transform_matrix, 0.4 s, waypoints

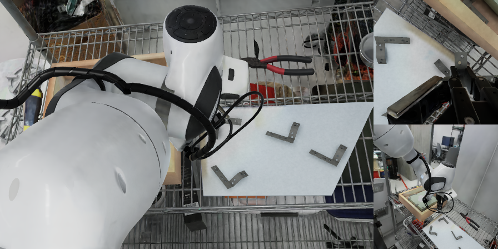R 694 -83 111, 10 12 -99, 73 67 15, 15. Camera 295 -207 866, 44 17 -88, 6 -98 -16
matrix: -0.678 0.727 0.103 0.694 0.735 0.668 0.116 -0.083 0.016 0.155 -0.988 0.111; gripper: 0.015

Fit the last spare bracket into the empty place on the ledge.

matrix: -0.241 0.971 0.011 0.748 0.963 0.237 0.129 0.007 0.122 0.042 -0.992 0.116; gripper: 0.000
